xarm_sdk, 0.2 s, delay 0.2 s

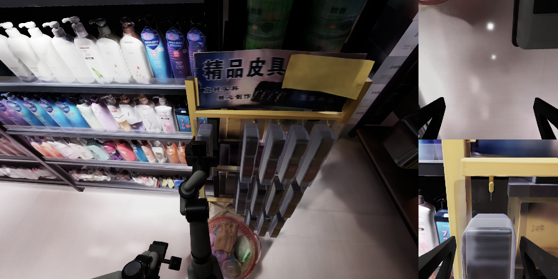R 687 2 998, 99 6 10, 6 -100 0, 64. L 349 172 559, 0 -1 -100, -100 3 0, 90. Base. Camera 268 -92 1511, 63 11 -77, 13 -99 -4
right.set_servo_cartesian([686.6, 1.6, 997.7, 0.0, -84.2, -176.5])
right.set_gripper_position(603)
left.set_servo_cartesian([349.2, 172.0, 558.8, -179.8, -0.8, -91.5])
left.set_gripper_position(847)
base.move(0.0, 0.0, 0.0)

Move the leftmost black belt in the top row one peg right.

right.set_servo_cartesian([687.5, -1.1, 998.0, -0.3, -84.1, -176.6])
right.set_gripper_position(299)
